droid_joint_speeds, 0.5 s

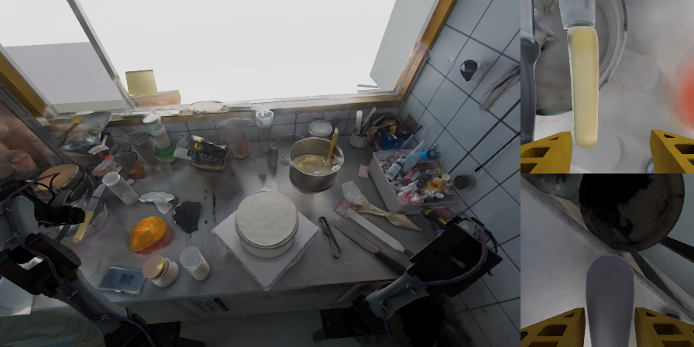R joints -62 109 74 -56 8 77, 141 -647 49, -12 -5 -99, -65 76 4, 28. L joints 43 124 124 -77 11 38, 363 633 175, 30 1 -96, 6 -100 1, 47. Camera -75 -54 880, 65 -2 -76, -7 -100 -3

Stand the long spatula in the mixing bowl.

[0.00, -0.02, 0.23, -0.25, 0.00, 0.00, 1.00, 0.00, 0.00, 0.00, 0.00, 0.00, 0.00, 0.49]
